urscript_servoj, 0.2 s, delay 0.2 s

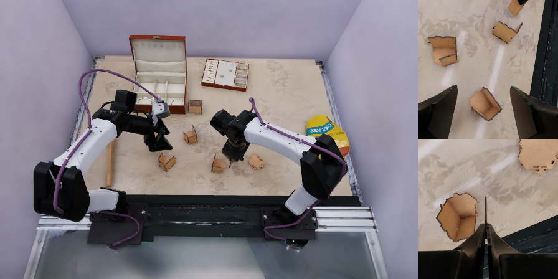R joints 48 92 66 -61 14 77, 194 -98 86, 21 -12 -97, -50 -87 0, 2. L joints -11 72 50 -39 53 41, 233 135 151, 13 -84 -52, -93 -28 22, 69. Camera -193 -7 960, 47 0 -88, 3 -100 2
servoj([0.8393, 1.6019, 1.1587, -1.0722, 0.2477, 1.3493]) # right
rq_move(248) # right
servoj([-0.1948, 1.2598, 0.8682, -0.6747, 0.9315, 0.7101]) # left
rq_move(54) # left

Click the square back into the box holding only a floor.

servoj([0.8620, 1.6265, 1.1747, -1.0743, 0.2461, 1.3787]) # right
rq_move(255) # right
rq_move(53) # left
